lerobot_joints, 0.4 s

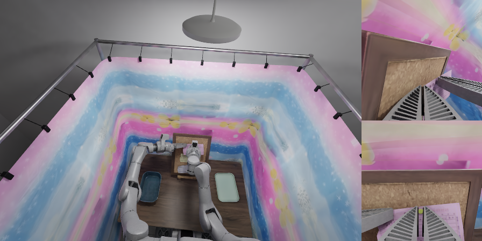R joints -46 22 -19 -105 25 -76 -55, 682 -1 367, 80 -4 -59, -4 -100 2, 8. L joints 27 29 20 -59 -39 49 -57, 693 67 348, 38 -87 -31, -64 -49 59, 1. Camera -47 70 1460, 66 4 -75, 9 -100 3
{"right_j1.pos": -46.3, "right_j2.pos": 22.4, "right_j3.pos": -18.6, "right_j4.pos": -105.4, "right_j5.pos": 25.3, "right_j6.pos": -76.2, "right_j7.pos": -55.0, "right_grip.pos": 7, "left_j1.pos": 26.7, "left_j2.pos": 29.2, "left_j3.pos": 20.5, "left_j4.pos": -59.1, "left_j5.pos": -38.8, "left_j6.pos": 48.6, "left_j7.pos": -57.3, "left_grip.pos": 1}

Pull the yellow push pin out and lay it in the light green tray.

{"right_j1.pos": -49.7, "right_j2.pos": 20.4, "right_j3.pos": -21.6, "right_j4.pos": -109.3, "right_j5.pos": 24.9, "right_j6.pos": -74.5, "right_j7.pos": -55.0, "right_grip.pos": 5, "left_j1.pos": 26.8, "left_j2.pos": 29.2, "left_j3.pos": 20.5, "left_j4.pos": -59.1, "left_j5.pos": -38.8, "left_j6.pos": 48.6, "left_j7.pos": -57.3, "left_grip.pos": 0}
